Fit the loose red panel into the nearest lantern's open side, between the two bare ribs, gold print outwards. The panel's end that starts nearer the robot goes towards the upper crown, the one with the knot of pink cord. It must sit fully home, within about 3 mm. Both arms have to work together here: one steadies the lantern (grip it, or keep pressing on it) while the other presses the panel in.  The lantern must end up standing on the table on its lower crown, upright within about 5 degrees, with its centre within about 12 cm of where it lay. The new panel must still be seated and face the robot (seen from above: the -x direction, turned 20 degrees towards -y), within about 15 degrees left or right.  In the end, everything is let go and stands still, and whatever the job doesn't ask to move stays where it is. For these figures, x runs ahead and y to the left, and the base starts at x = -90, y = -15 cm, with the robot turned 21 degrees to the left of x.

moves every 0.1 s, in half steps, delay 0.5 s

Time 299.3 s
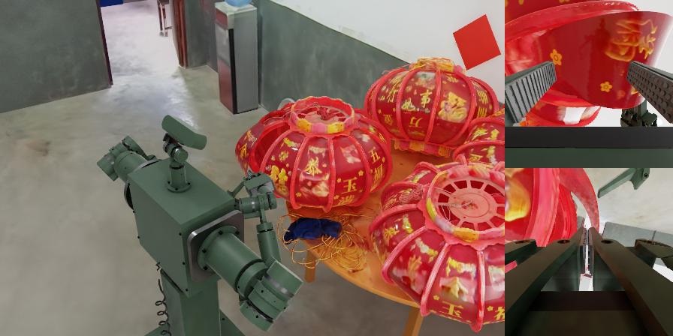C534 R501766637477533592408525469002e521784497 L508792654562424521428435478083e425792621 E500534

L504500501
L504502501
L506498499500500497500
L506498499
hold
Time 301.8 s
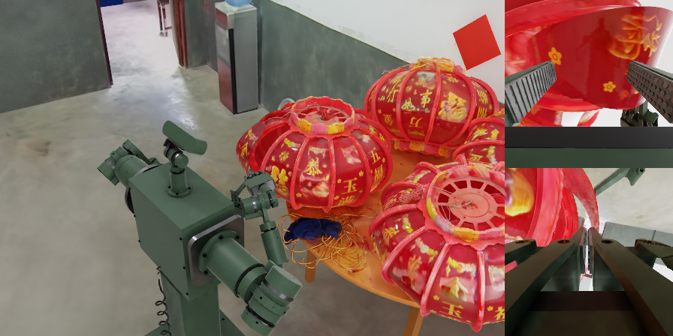C534 R503764637477533592408524468002e530785500 L510790654559421520425438477083e428794621 E500534

Re513500497
Re513500497
hold
hold
hold
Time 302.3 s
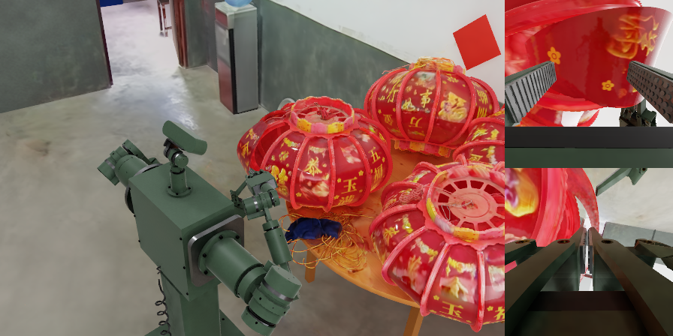C534 R503764637477533591408523468002e533783500 L510790654559421520425438477083e428794621 E500534

hold
hold
hold
hold
R503502500
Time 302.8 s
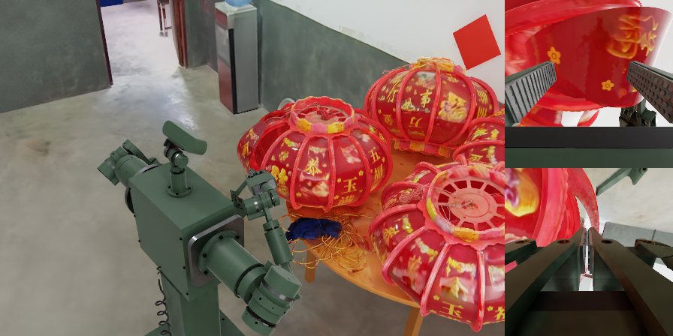C534 R503764637477533591408523468002e535783500 L510790654559421520425438477083e428794621 E500534

hold
R502500501
R503500503e523494498
Re521496497
R504502498
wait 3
R502502501
hold
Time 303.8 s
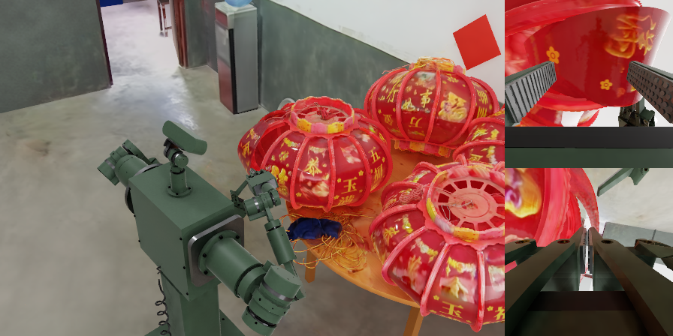C534 R504764638477533591408523468002e537782500 L510790654559421520425438477083e428794621 E500534

R503502500
R504502501
Re517496498
Re514496499
hold
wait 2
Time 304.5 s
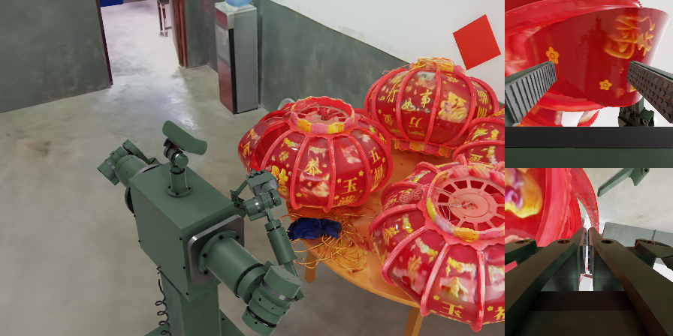C534 R504764638477533591408523468002e538782500 L510790654559421520425438477083e428794621 E500534

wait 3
R502500501
R503500503
hold
hold
Re513498497
Re513498497
hold
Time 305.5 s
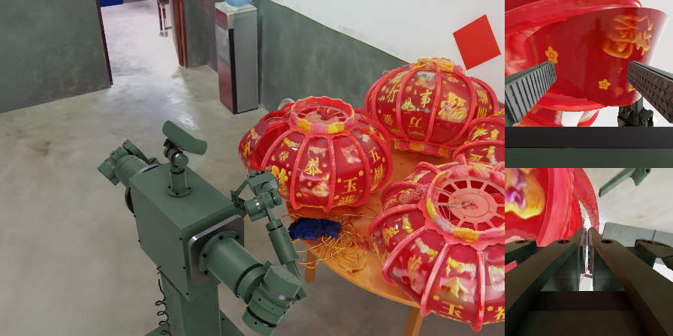C534 R505764638477533591408523468002e540781500 L510790654559421520425438477083e428794621 E500534

hold
hold
hold
R503502500
hold
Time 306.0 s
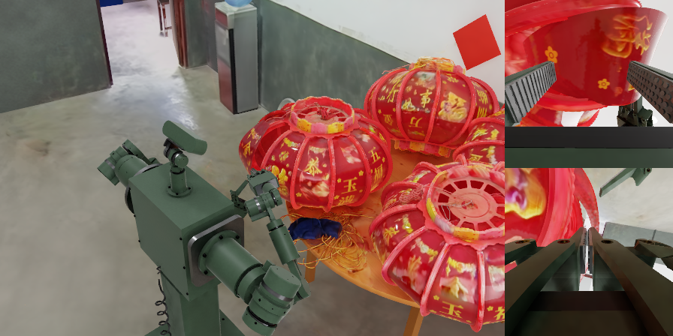C534 R505764638477533591408523468002e541781500 L510790654559421520425438477083e428794621 E500534

R503500500
R504500501
hold
hold
hold
hold
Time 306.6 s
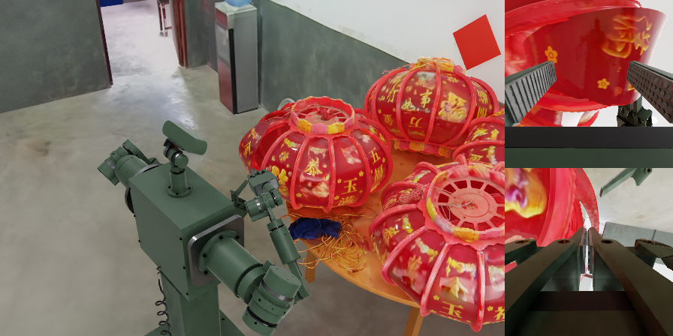C534 R505764638477533591408523468002e541781500 L510790654559421520425438477083e428794621 E500534

hold
R502502501
R504502501
R504502501
hold
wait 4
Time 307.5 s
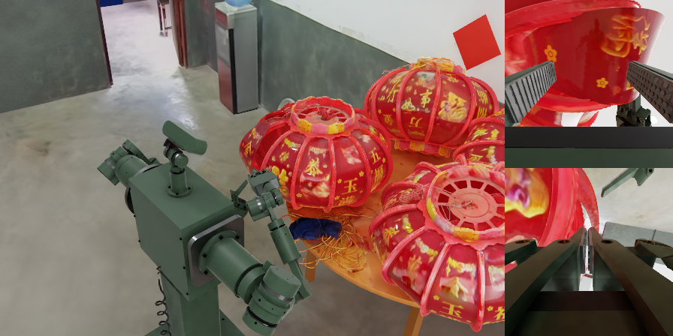C534 R506764638477533591408523468002e542780500 L510790654559421520425438477083e428794621 E500534

R502502501
R504500501
R504500501
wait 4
L507494504
L515488504
L516488506
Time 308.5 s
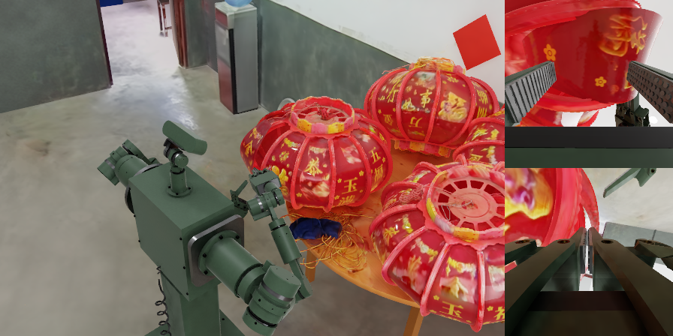C534 R507764639477533591408523468002e542780500 L510790654559421520425438477083e428794621 E500534

L516488506501498498500
L516486506
L516486506503500497500
L516488506
L517490504501498498500
L509492502
hold
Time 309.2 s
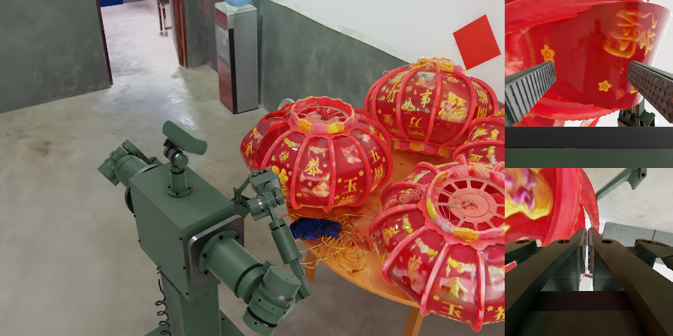C534 R507764639477533591408523468002e542780500 L514787655558421520425439476083e430793622 E500534

hold
hold
L502500501
L502498501
L503498500
